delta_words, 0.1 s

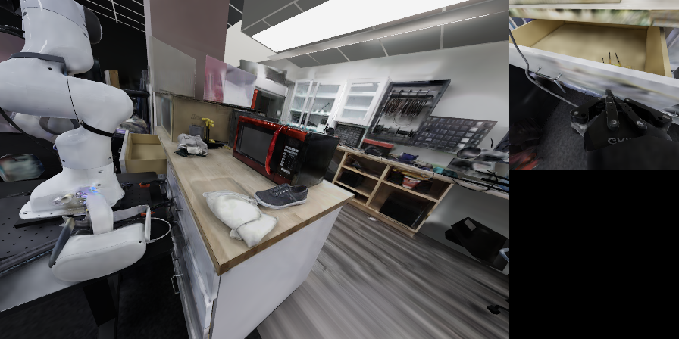R -793 399 826, 37 62 69, 84 10 -54, 0. Camera 317, 7 36 93, 98 -19 0

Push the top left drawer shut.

R right 13 down 26 away 22 tipaway 7 cw 5 tipleft 1
